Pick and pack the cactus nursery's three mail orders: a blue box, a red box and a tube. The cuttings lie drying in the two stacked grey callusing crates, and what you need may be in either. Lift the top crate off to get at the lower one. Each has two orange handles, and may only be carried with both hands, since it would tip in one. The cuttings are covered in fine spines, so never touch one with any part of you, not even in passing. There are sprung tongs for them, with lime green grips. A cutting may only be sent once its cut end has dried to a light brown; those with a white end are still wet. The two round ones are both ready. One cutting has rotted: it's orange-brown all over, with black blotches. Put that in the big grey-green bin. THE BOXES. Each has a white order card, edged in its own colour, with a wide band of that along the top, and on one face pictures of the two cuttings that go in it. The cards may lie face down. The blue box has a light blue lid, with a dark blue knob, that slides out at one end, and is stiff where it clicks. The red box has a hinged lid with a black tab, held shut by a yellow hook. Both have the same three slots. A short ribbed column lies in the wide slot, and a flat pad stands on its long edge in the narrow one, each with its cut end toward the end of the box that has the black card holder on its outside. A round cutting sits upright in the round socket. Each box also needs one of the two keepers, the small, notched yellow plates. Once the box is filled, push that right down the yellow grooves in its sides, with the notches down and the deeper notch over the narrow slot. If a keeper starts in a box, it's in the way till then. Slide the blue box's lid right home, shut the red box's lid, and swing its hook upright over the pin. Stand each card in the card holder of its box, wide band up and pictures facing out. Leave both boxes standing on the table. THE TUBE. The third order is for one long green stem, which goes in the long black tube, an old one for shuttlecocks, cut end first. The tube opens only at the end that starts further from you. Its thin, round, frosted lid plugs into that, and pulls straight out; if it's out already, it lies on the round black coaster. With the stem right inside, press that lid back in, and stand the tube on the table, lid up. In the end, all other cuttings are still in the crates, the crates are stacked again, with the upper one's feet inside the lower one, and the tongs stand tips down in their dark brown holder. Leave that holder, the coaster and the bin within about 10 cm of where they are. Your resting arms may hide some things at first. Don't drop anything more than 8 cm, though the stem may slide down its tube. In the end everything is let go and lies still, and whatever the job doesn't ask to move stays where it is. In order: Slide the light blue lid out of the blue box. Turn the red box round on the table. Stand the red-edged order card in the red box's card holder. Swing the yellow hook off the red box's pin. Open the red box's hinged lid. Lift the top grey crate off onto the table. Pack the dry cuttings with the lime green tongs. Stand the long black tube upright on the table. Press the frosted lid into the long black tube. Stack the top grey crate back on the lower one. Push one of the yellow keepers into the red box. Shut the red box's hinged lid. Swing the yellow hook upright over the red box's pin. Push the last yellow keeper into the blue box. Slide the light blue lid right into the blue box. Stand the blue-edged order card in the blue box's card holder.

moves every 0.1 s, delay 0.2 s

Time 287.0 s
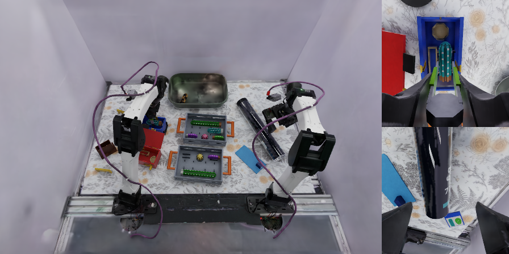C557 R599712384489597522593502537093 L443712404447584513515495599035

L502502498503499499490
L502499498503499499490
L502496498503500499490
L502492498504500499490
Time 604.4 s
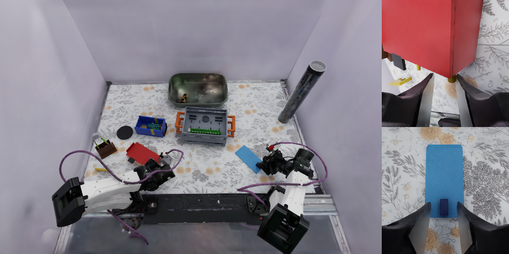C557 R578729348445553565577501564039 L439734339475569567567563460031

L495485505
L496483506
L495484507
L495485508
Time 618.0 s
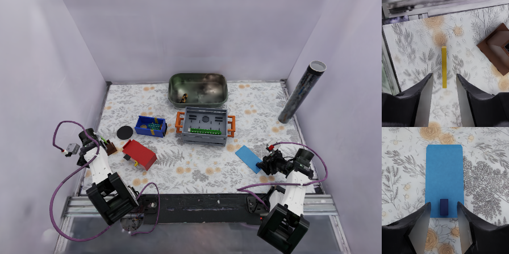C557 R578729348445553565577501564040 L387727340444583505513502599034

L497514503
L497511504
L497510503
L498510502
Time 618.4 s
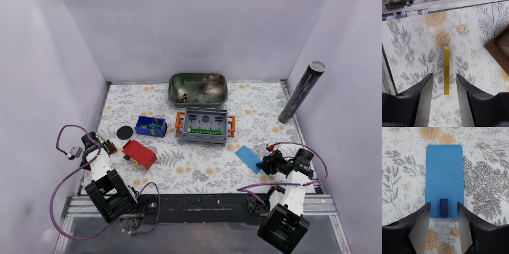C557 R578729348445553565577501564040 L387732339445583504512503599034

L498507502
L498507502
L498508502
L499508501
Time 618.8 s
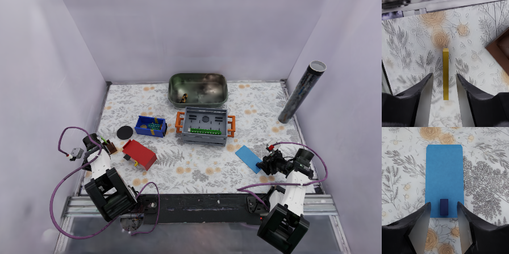C557 R578729348445553565577501564040 L387735340444583505512502599034

L499506501
L499503501
L498501501
hold
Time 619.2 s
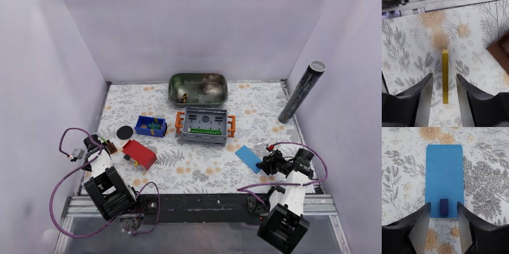C557 R578729348445553565577501564040 L386737340444583505512502599034

hold
hold
hold
hold
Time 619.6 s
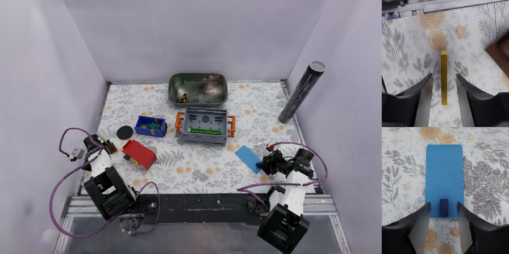C557 R578729348445553565577501564040 L386737340444583505512502599034

hold
hold
L501500500500500500466
L501500500500500500466
L501500500500500500477
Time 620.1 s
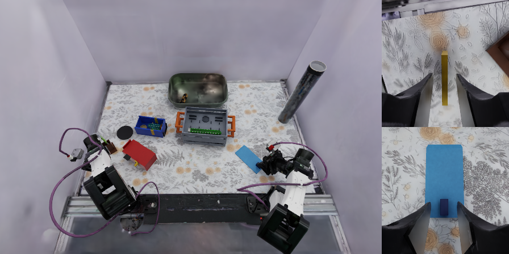C557 R578729348445553565577501564040 L386737340444583505512502599023

L501500500500500500493
L500500500500500500492
L500500500500500500492
L501488501
L501476501
L505457506500504499492
L508438513501508499492
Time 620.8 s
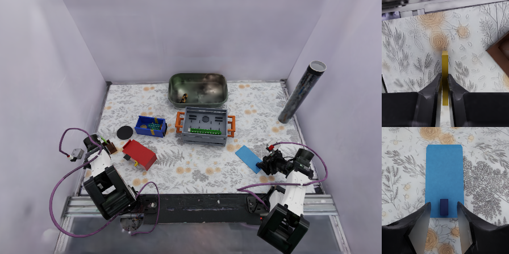C557 R578729348445553565577501564040 L387737339445583504512503599008

L513426520503512498492
L521425521502515496492
L531433520499519494492
L537439521498523492492
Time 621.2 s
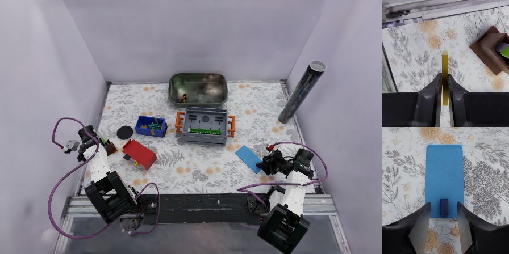C557 R578729348445553565577501564040 L387718345444582510518500598008

L541455523497526491492
L541468524497527491492
L533484516496520492492
L533490519498521493492
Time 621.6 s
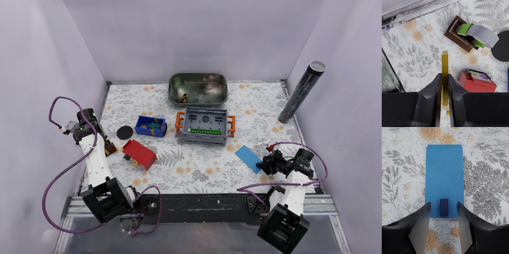C557 R578729348445553565577501564040 L395701354450584522538498593008

L532492524500523494492
L536492532502527494492
L538491537503529494492
L538490540505529494492
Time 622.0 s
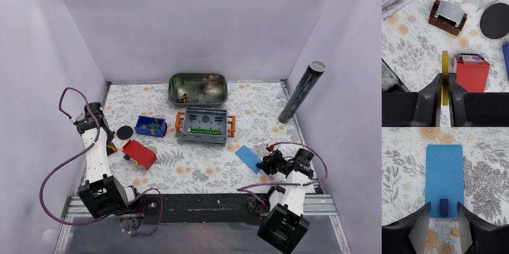C557 R578729348445553565577501564040 L403701359460587527555499584008

L537488542506529494492
L538487544508530494492
L538486545508530494492
L539487545509531495492
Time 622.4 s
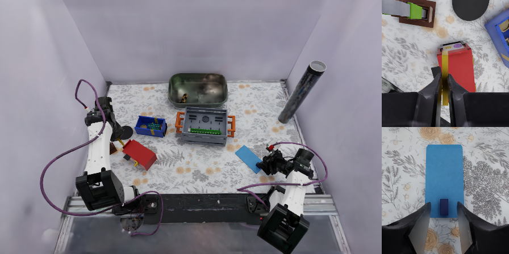C557 R578729348445553565577501564040 L413702368472589535574497567008

L539487545509531495492
L539486545510531495492
L540485545510531494492
L540486545510531494492
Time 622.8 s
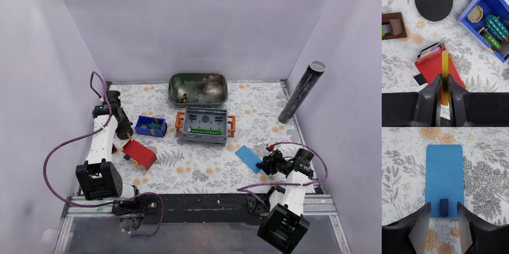C557 R578729348445553565577501564040 L422703378485589542588493546008

L542488544510532494492
L541497542510531494492
L541504541511530494492
L533503534510525494492
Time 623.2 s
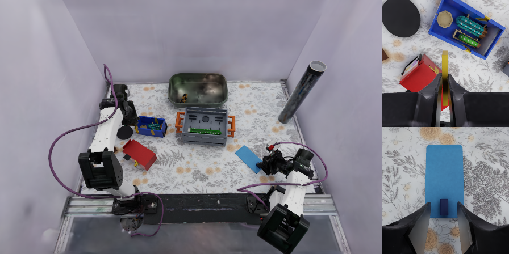C557 R578729348445553565577501564040 L431704389500588547597488522008

L531506531510522495492
L528508526509520495492
L527510524509519495492
L526513520507517495492
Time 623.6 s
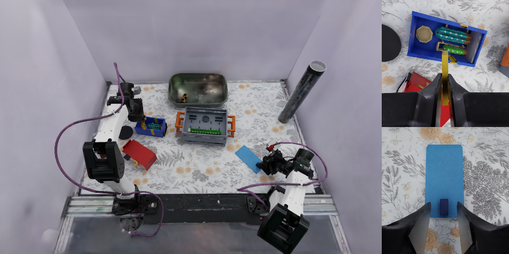C557 R578729348445553565577501564040 L437709397511586550599485504008

L523512517506515495492
L519505513505512495492
L517503511505510496492
L515502508504509496492
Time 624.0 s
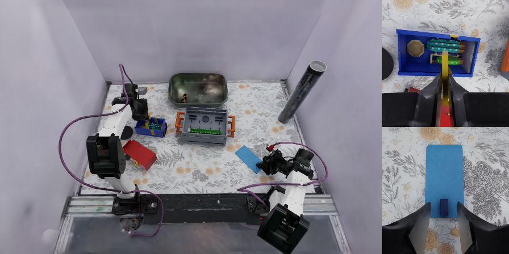C557 R578729348445553565577501564040 L441714401517584551598484494008

L515505506504508496492
L515507505503508496492
L515507505503507496492
L515506506503507496492
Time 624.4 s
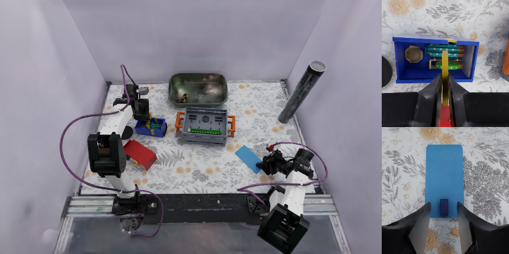C557 R578729348445553565577501564040 L441716402519584551598484491008

L514503506503507496492
L513500505503506496492
L513498504503506496492
L513497504503506496492
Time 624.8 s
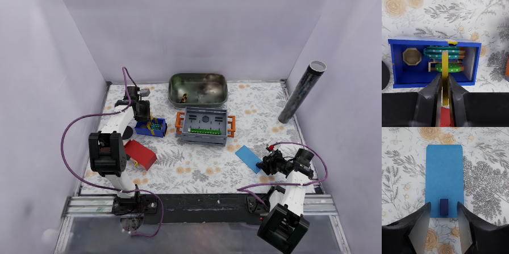C557 R578729348445553565577501564040 L442719402519584551598484490008

L513497503502506496492
L513496503502506496492
L511497502502505496492
L508497502502504497492
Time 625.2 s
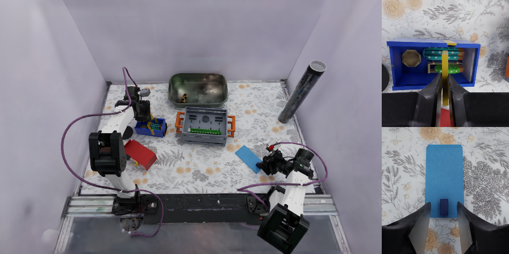C557 R578729348445553565577501564040 L443719403521583552598482488008

L504497502
L501499501
hold
hold
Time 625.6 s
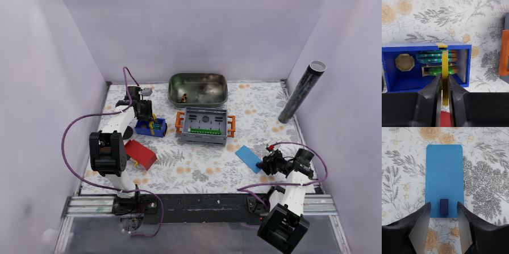C557 R578729348445553565577501564040 L445718403526581552597480484008

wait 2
L499501501500499502492
L499503503500499503492
L499504503500499504492
L499505504500499505492
L497503504500499504492
L496502504501499504492
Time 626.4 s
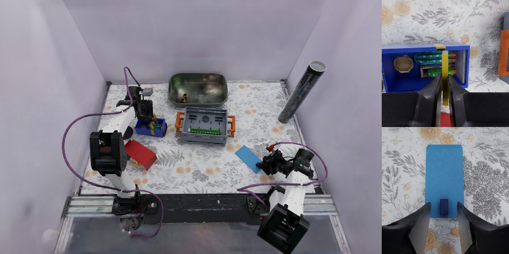C557 R578729348445553565577501564040 L446719404525582552597481483008

L496500503501498503492
L496499503501498503492
L496499503
L497499502
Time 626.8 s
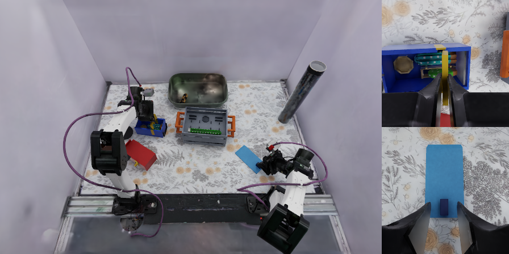C557 R578729348445553565577501564040 L446720404524582552597482483008

L497499502
L498499502
L499498502
L500498502
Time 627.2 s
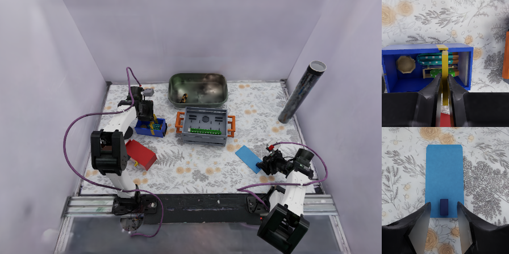C557 R578729348445553565577501564040 L445720404522582552597484484008

L500498501
L501498501
L501498501
L501498501
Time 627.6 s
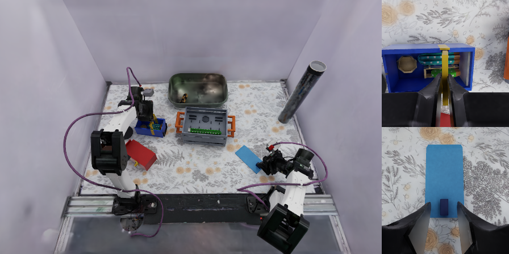C557 R578729348445553565577501564040 L445720404521582552598485484008

L500498501
L500498501
L500498501
L500498501
L500498501
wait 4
L499501499500500498492
L499502498
L499503498
L500505498
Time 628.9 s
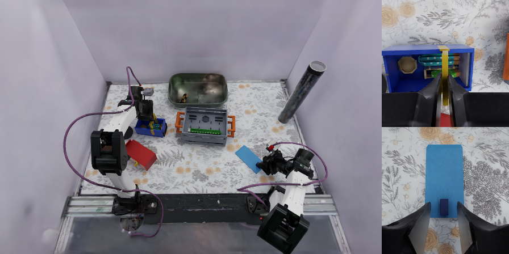C557 R578729348445553565577501564040 L445719404522582553597484484008

L499507498
L499509497
L499511497
L499513495
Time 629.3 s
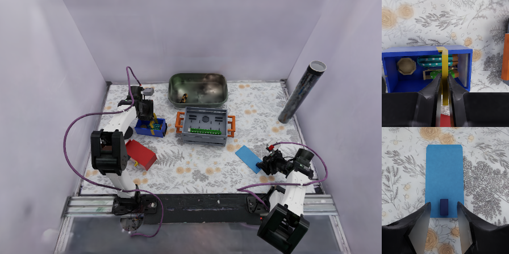C557 R578729348445553565577501564040 L446719405523581554597484483008

L499515494
L499516493
L499516493
L500515493498500501492
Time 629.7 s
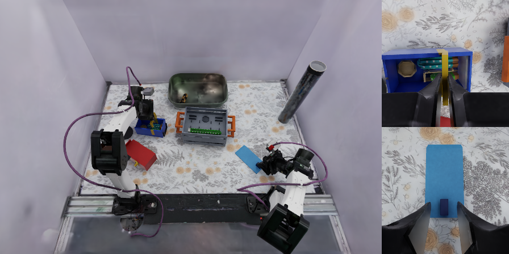C557 R578729348445553565577501564040 L446719406523581555597484483008

L500516493498500502492
L501515493499500504492
L500515493499499506492
L499514494499499507492
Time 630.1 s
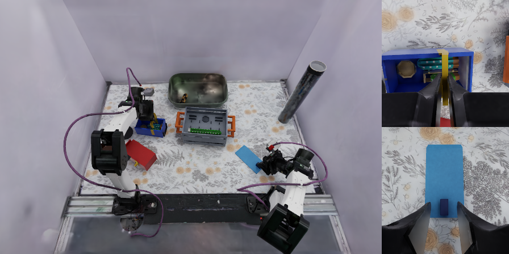C557 R578729348445553565577501564040 L446721406522581555597484483008

L499515492498499508492
L498516491498499508492
L498517490498499508492
L497517490498499508492
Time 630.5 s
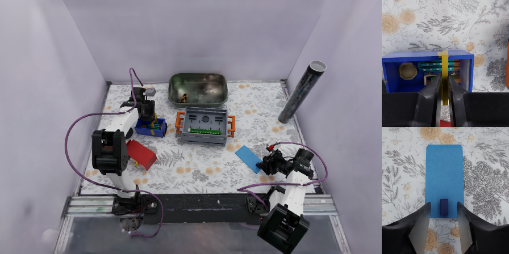C557 R578729348445553565577501564040 L447721407519580557598489483008

L497517490498499508492
L496517489497499509492
L496516489497499507492
L496515489497499506492
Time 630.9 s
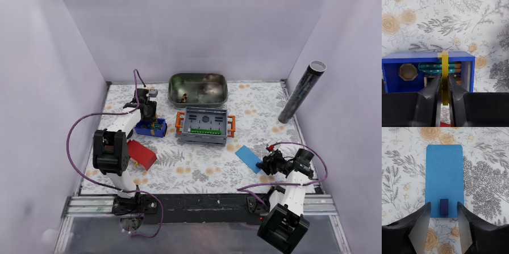C557 R578729348445553565577501564040 L447722407514580558598494483008

L495514489497499504492
L495514489496500504492
L496513489496500503492
L496513489496500503492
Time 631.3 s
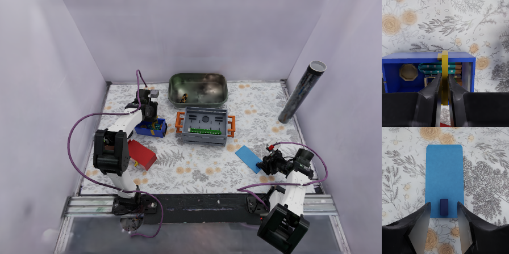C557 R578729348445553565577501564040 L447723407513580558599496484008

L496512489496500503492
L497509491497500503492
L500500500500500500492
hold
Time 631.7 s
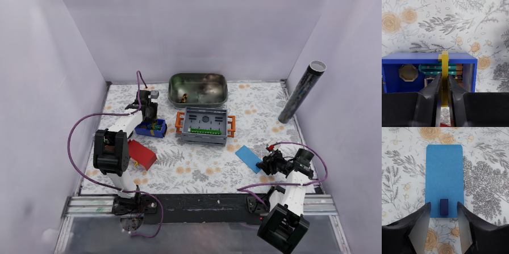C557 R578729348445553565577501564040 L447724406512580558599497484008

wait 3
L500498500
L500495501
L500495501
L499495501
L499495501
L499495501
L500495501
L500496501
L500495501
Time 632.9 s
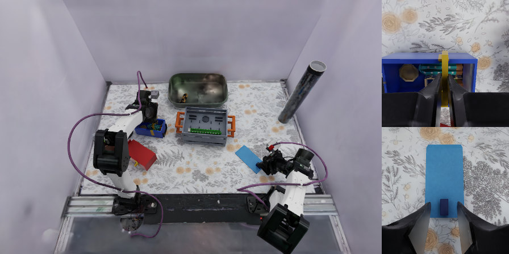C557 R578729348445553565577501564040 L447724406512581558599497484008

L500496502
L500496503
L501497504
L500498504
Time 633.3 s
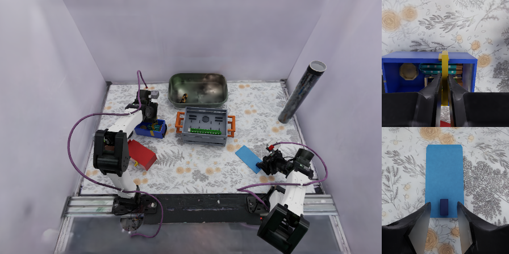C557 R578729348445553565577501564040 L447723405511581557599497484008

L501498504
L500498504
L501498503
L500498503
L501499503
L500499503
L501499503
L500499502
hold
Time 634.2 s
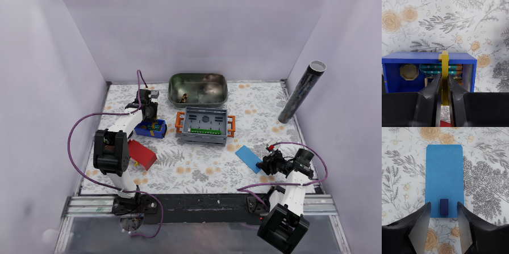C557 R578729348445553565577501564040 L447723406512581557599497484008

hold
hold
hold
hold
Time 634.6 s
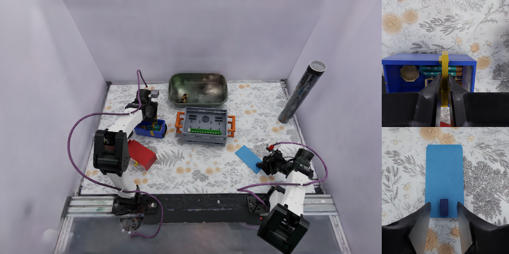C557 R578729348445553565577501564040 L447723406512581558599497484008

L500496499
L500491499
L500486499
L500482498
L498486494496502499492
L495490490493504497492
L494495485491504495492
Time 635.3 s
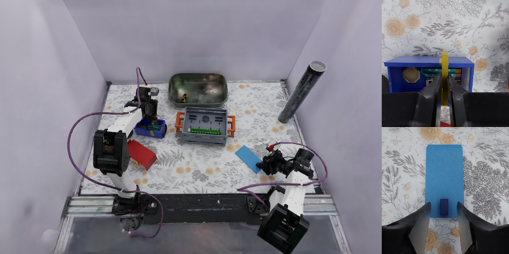C557 R578729348445553565577501564040 L447719408512580559599498484008

L494500482489504493492
L494505480488503493492
L497505480487504492492
L500505483489504493492
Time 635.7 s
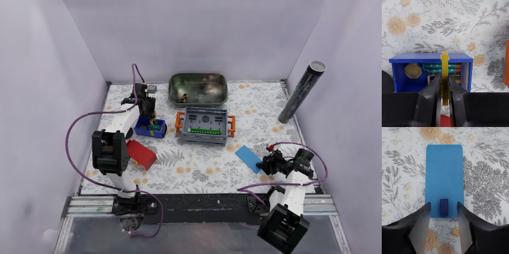C557 R578729348445553565577501564040 L445716406516582555598492483008

L500505486490504493492
L501506487492503495492
L501506489494503496492
L502506490496503497492
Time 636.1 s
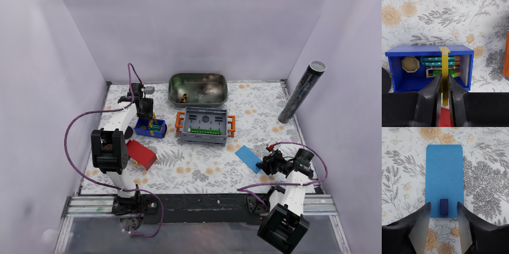C557 R578729348445553565577501564040 L445717404521585549598486483008

L501506492497503498492
L501507492497502498492
L500509492496502498492
L500509492496502498492
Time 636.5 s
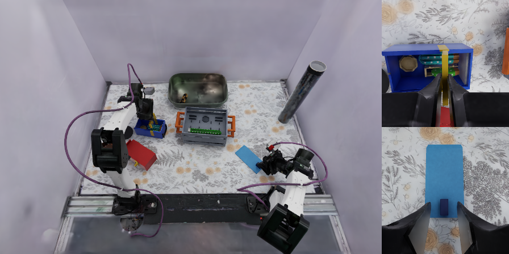C557 R578729348445553565577501564040 L445718404522585548597485482008

L500509492496502498492
L500508492497502498492
L500507492497502498492
L500507493497502499492
L500506493497501499492
L501505494
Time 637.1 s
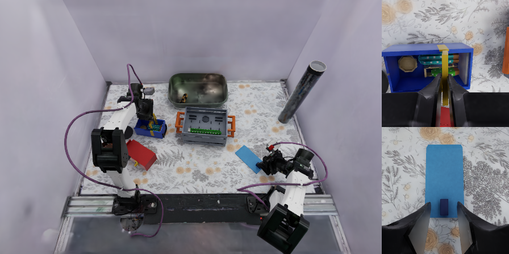C557 R578729348445553565577501564040 L445719404523585547597484481008

L501504495
L500503496
L500501498
hold
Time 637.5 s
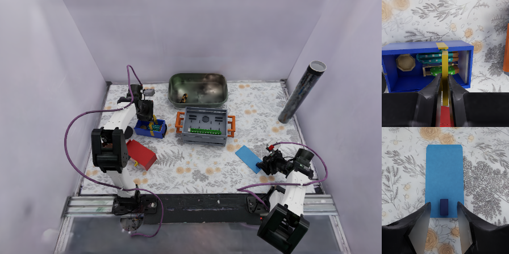C557 R578729348445553565577501564040 L445720403524586546597483481008

hold
hold
hold
hold
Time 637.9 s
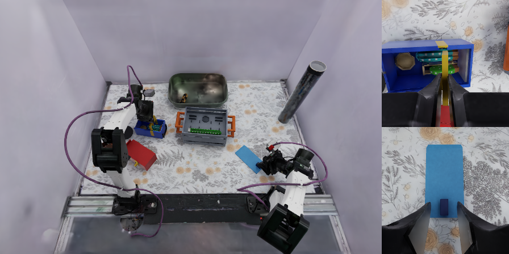C557 R578729348445553565577501564040 L445720402524586545597483481008

hold
L498500501
L496501501
L496501501
L497502500
L499502500
hold
L500501501
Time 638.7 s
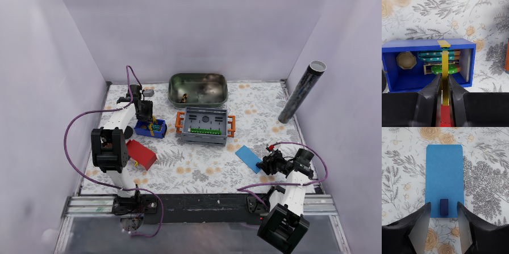C557 R578729348445553565577501564040 L444720402524586545597483482008

hold
L501501503
L501500504
L501500505
L501499506
L501497507
L501496507
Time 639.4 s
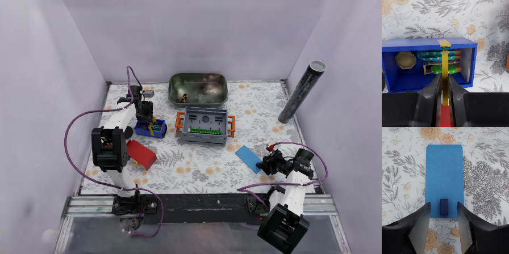C557 R578729348445553565577501564040 L444722402524587543597483482008

L501496507
L502496508
L501496508
L501496507
L501496506
L501496505
